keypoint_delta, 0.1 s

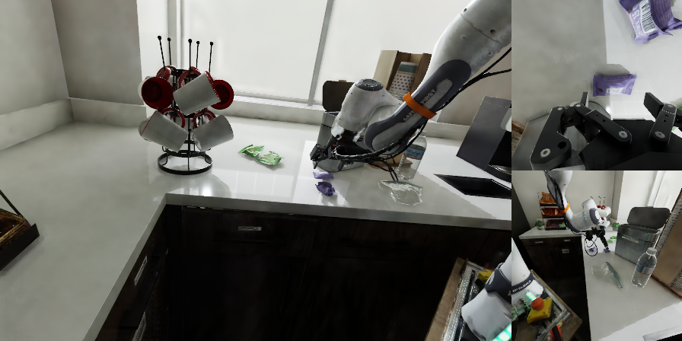R 301 349 848, -2 91 42, -100 -1 -2, 89. Camera 389, 5 41 91, 99 -11 0

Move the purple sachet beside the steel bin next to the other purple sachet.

R496526520500499501500501499
